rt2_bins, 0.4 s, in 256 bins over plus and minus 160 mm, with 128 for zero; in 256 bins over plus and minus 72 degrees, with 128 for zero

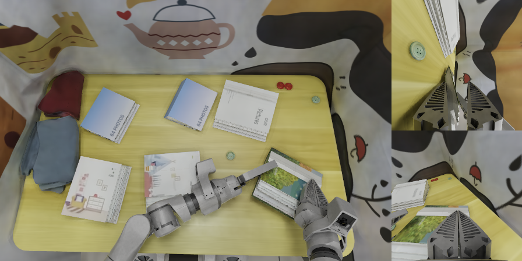R 370 -377 43, 71 -26 -65, -43 -90 -11, 0. L 414 -248 54, 43 -90 -13, 5 -12 99, 62. Camera 278 -47 780, 33 2 -94, 2 -100 -2

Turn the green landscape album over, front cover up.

0 131 127 133 127 126 128 255 125 128 127 128 128 128 124
